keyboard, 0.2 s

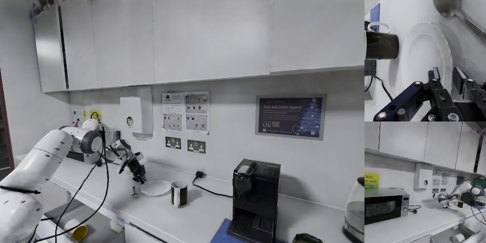R -250 521 1067, 58 53 -62, -51 83 23, 26. Camera 551, 0 13 99, 100 2 0

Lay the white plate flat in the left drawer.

> d4 f1 s2 x1
